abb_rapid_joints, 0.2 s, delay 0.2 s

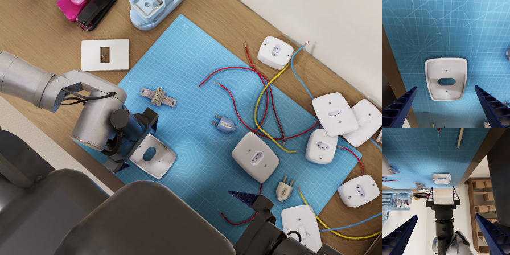R joints -23 -81 56 -127 -125 30 0, 177 -71 166, -4 81 -59, -100 -6 0, 102. L joints -24 66 -57 -136 45 71 -76, 183 172 47, 3 -13 -99, 100 6 2, 102. Camera 152 -17 1127, 14 11 -98, 64 -77 0
T_ROB_R: MoveAbsJ [-22.9,-81.2,56.4,-127.1,-125.0,29.9,-0.5], vmax, fine, tool0;
T_ROB_R: g_MoveTo 102.5;
T_ROB_L: MoveAbsJ [-23.7,66.2,-56.5,-135.9,44.8,71.2,-75.6], vmax, fine, tool0;
T_ROB_L: g_MoveTo 102.5;

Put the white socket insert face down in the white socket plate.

T_ROB_R: g_MoveTo 103.4;
T_ROB_L: MoveAbsJ [-25.7,68.1,-54.3,-135.9,49.4,71.4,-74.3], vmax, fine, tool0;
T_ROB_L: g_MoveTo 103.4;
